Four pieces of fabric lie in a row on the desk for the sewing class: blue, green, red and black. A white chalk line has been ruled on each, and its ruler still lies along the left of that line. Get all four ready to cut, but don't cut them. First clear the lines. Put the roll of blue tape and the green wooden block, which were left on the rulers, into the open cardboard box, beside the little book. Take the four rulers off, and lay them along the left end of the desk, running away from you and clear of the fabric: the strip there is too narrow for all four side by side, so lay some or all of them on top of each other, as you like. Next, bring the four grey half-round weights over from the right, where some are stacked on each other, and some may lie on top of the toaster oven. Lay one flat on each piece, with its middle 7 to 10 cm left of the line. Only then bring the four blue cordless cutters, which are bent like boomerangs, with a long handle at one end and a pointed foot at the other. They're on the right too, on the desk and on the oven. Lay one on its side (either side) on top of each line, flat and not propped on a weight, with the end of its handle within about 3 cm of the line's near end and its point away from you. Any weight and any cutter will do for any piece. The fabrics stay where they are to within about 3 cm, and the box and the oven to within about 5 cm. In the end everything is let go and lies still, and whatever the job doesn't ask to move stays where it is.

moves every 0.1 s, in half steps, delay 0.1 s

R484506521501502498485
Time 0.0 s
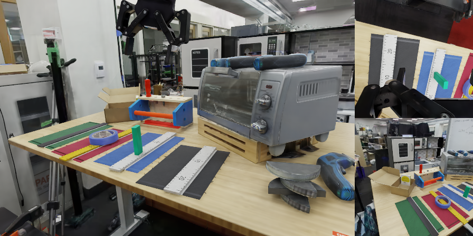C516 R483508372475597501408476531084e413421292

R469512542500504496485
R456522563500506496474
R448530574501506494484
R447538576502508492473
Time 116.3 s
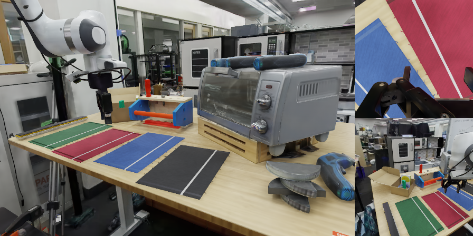C516 R437559437500600496455504589072e419427342

R574492415508512502500
R573492416508510502500
R573492416508510502500
R573492416506510501500
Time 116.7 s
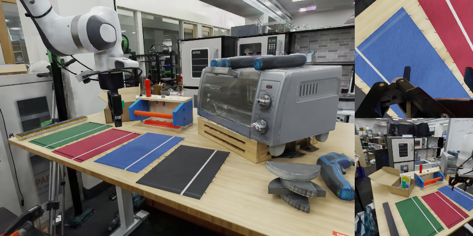C516 R448558428500600496463503593072e422425336

R573492416506512501500
R572494418507510499500
R572494418507510499500
R572496418507510499500
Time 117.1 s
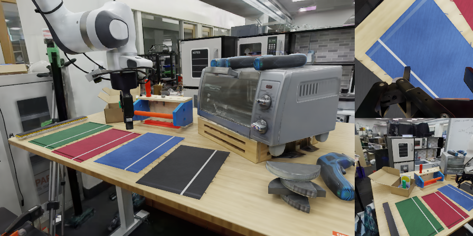C516 R460558418499600496471503596072e424423331

R572494418507510499500
R572496418506510497500
R572496418506508497500
R570496419506508497500
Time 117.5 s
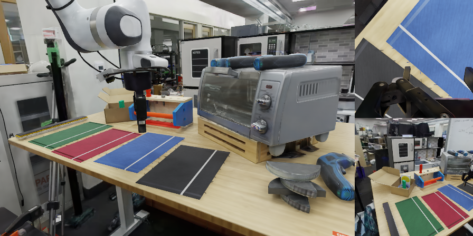C516 R472557409498600497480503598072e426423327

R569496421506508497500
R569496421506508497500
R569496421505508498500
R568498423507508499500
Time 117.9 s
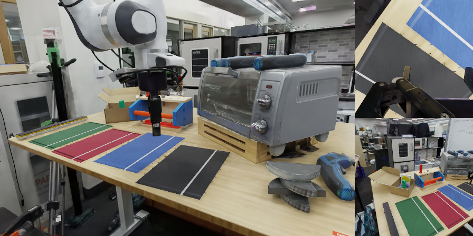C516 R482557401498600497486503599072e427422325

R568498423505508498500
R567498424505508498500
R566498426506508497500
R569498428506508497500
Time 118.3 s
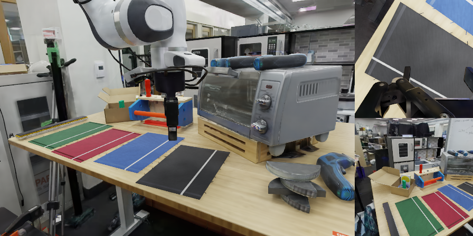C516 R495557390498600497495503600072e429422322

R571498429506508497500
R573498430505508498500
R574498433504508497500
R576500436504508497500
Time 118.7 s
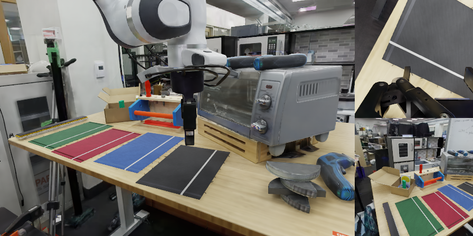C516 R504556381499600498501502600072e431422321

R576504436503508499500
R577506439503508499500
R578508437503508499500
R579508440502508501500
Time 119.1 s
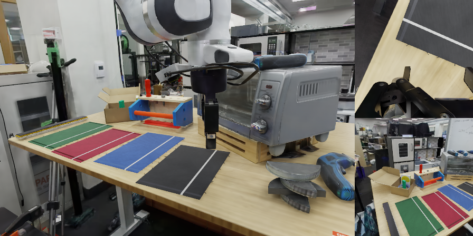C516 R518555371500600499509501600072e434423321

R579508440502506501500
R583508442500506500500
R583508444499506502500
R588508449499506502500
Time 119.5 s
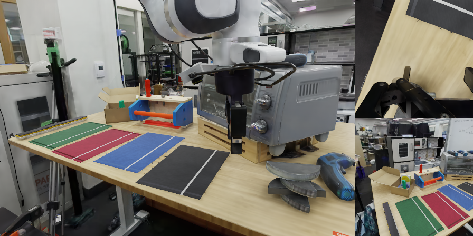C516 R530555363501600500514500599072e438424325

R589506454499506502500
R565508466
R561508473499502502500
R556508480501502503500
